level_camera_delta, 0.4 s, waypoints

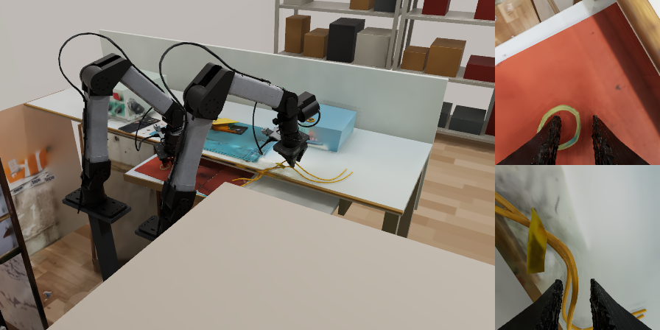R 147 633 1159, 18 94 29, 71 -33 62, 26. L -281 706 1286, -27 87 42, 86 2 51, 29. Camera 724, 0 49 87, 100 0 0

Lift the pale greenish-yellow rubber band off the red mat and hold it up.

R500501500500500500499 L500502499499500499492
